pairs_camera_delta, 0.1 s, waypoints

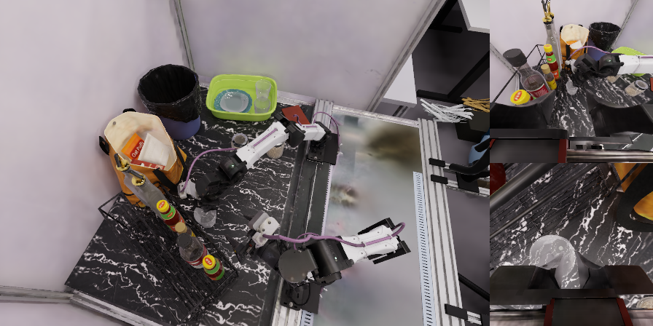R -158 170 946, -63 55 55, -23 -81 54, 27. L -19 167 632, -75 -51 42, 65 -65 38, 69. Camera 972, 0 -52 -86

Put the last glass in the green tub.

R: position x=-4 y=-2 z=+3 rotation rx=+0.0 ry=+0.1 rz=+0.0 grip=+1 | L: position x=+0 y=+0 z=+0 rotation rx=+0.0 ry=+0.3 rz=-0.2 grip=+1
